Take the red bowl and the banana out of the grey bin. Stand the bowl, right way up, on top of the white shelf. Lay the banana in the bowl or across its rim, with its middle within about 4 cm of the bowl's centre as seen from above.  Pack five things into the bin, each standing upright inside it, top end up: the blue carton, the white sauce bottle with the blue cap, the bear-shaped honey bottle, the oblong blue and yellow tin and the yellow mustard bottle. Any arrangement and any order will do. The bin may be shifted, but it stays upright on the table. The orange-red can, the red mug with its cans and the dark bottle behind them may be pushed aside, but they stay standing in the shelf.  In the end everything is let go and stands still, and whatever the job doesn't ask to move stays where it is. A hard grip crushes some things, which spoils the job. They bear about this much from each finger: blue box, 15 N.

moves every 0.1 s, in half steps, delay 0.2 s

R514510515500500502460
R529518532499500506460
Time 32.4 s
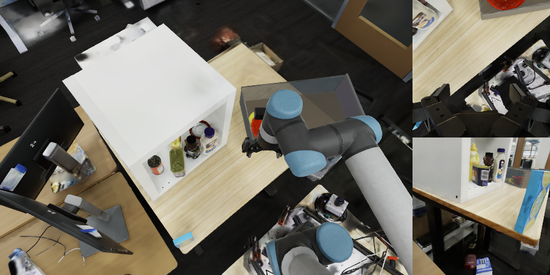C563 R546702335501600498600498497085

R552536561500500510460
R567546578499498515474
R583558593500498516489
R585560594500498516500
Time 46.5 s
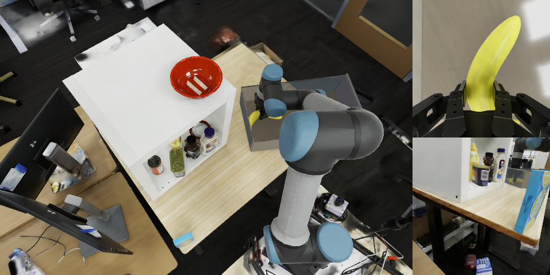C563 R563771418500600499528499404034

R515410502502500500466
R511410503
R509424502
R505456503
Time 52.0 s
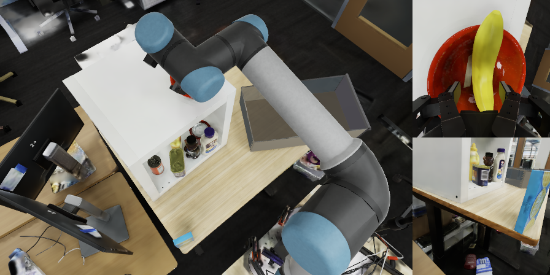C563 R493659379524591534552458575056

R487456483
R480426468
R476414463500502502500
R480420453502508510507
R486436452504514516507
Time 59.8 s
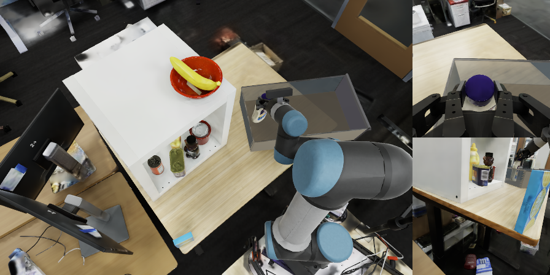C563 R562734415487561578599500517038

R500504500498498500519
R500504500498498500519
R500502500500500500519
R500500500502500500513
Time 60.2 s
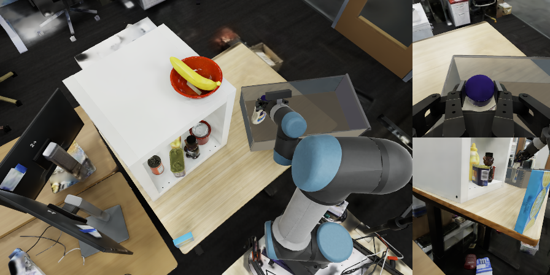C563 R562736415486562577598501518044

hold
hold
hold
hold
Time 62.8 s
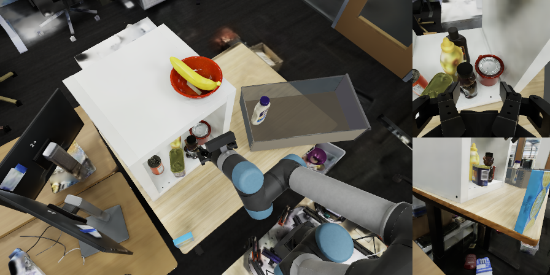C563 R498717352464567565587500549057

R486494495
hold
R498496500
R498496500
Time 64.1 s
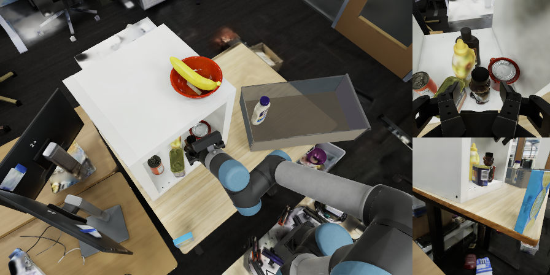C563 R489724358462567564586501550057

R480536538
R483532533
R490518519
R496508507
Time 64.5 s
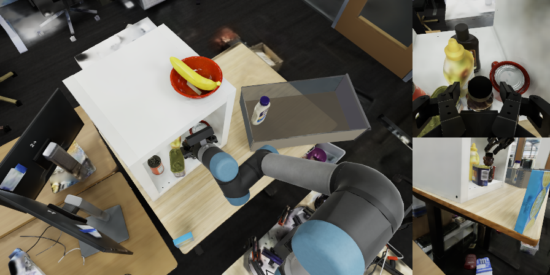C563 R485732366462567564586501550057

R500502502502502500460
R500502502502502500460
R500502502502500500460
R498500500500500500460
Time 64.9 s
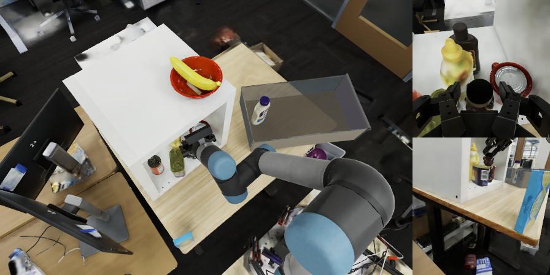C563 R485733367463567564587500550041

R506488490500500500464
R516476482500500500464
R522468474500500500464
R522470474
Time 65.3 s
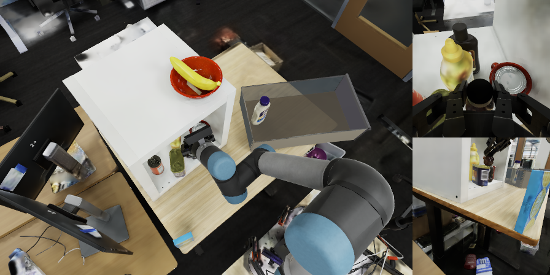C563 R485731365463567564587500550035

R515482484
R506492492
hold
hold
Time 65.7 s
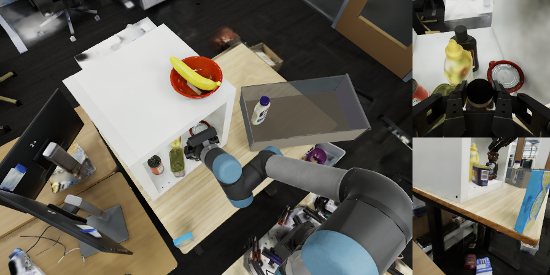C563 R488728362463567564587500550035

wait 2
R517490484
R531482468
R565462445
R585450436
R611434448
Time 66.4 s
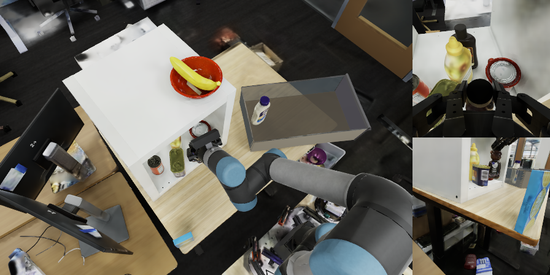C563 R493725357463567564587500550035

R617430467
R624428509502502500490
R620432534
R614440569500504500490
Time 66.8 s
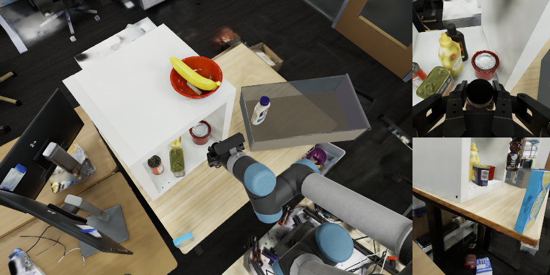C563 R514712350463567564587500550035

R608446580
R606462595500504500490
R608472597502504500490
R609496599
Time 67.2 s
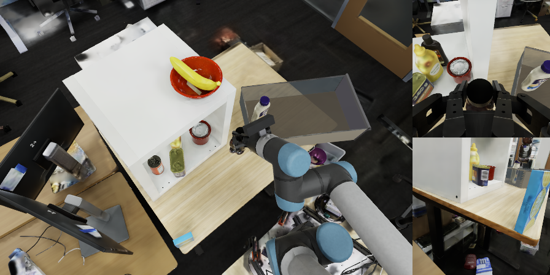C563 R534703364464567565588500548035

R609508599500504500490
R606532597
R604542596500504500490
R599560591
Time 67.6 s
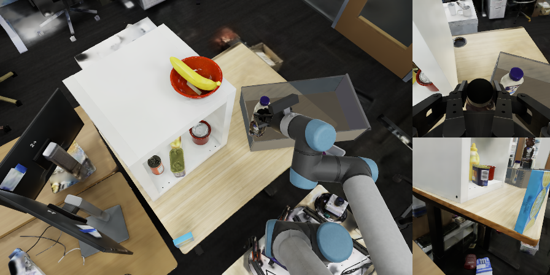C563 R554704382466567566589500545035

R596568588502504500490
R590580583
R585586578500504500490
R569594563
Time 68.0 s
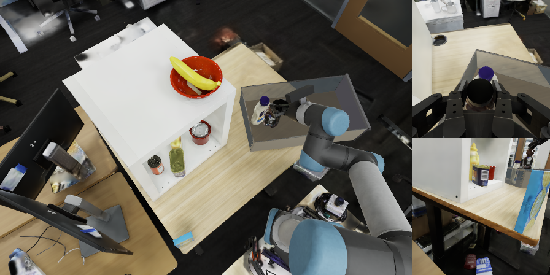C563 R571717398468567567590500543035

R556596552
R532584531
R516572517
R503550503
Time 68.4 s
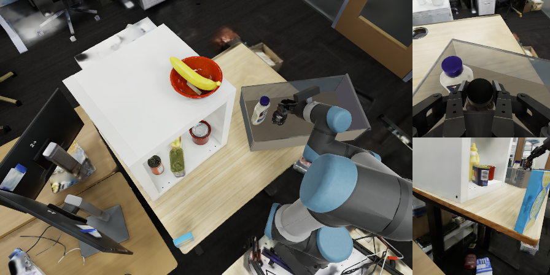C563 R582734408468567567590500543035

R502540501
R502520500
R500510500
R500502498500500500521
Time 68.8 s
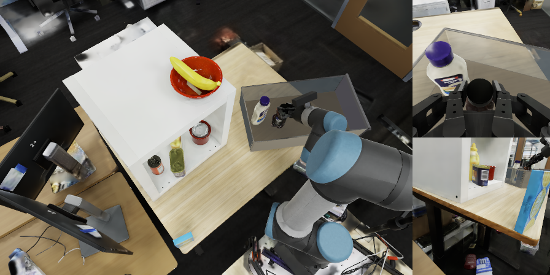C563 R582741408468567567590500543035

R500504498500500500521
R500504500500500500521
R500502500500500502515
hold
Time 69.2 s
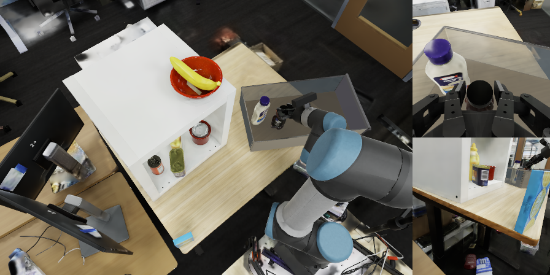C563 R582741408468567567590500543054

hold
hold
hold
hold
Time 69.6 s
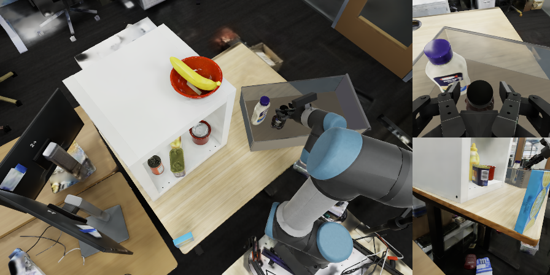C563 R582741408468567567590501543056

hold
R506486484
R515472469
R514460455500502498519
R505460453500502498519
R472472451498502499518
R447482451498502499506
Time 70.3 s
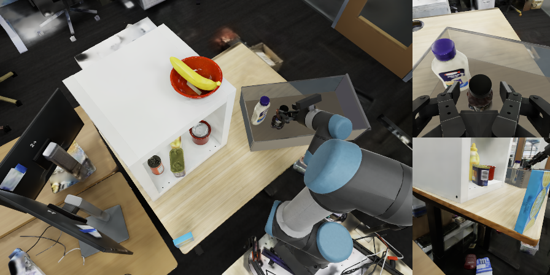C563 R584736401469567567591500542070

R409492442496504499500
R393492434494506499500
R379492427492506500500
R379492427494504499500
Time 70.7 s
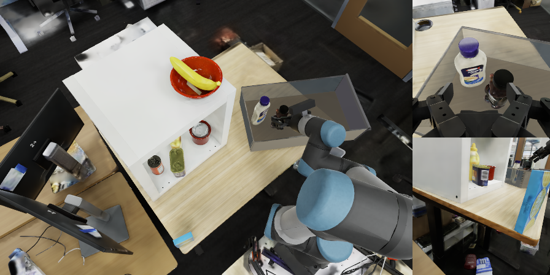C563 R571734391471569566592501540076

R379492427494504499500
R379492427494506499500
R379490427492506500500
R379490429494506499500
